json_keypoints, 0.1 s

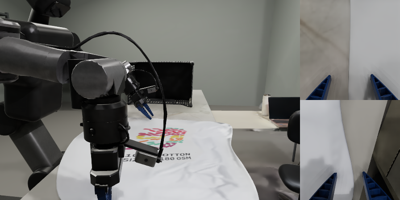R 436 -454 15, 0 1 -100, 19 -98 -1, 39. L 432 230 16, 61 -2 -79, -3 -100 0, 59. Camera 590 -854 337, -14 97 -21, 99 15 0
{"right": {"points": [435.9, -454.7, 135.5, 430.6, -425.0, 15.6, 441.6, -483.1, 15.3]}, "left": {"points": [357.9, 233.0, 110.6, 430.3, 190.8, 16.2, 432.9, 269.7, 15.8]}}

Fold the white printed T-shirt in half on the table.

{"right": {"points": [435.5, -456.3, 136.4, 430.7, -427.5, 16.5, 441.2, -484.4, 16.3]}, "left": {"points": [357.1, 232.0, 110.4, 429.6, 190.3, 15.9, 432.1, 268.3, 15.6]}}
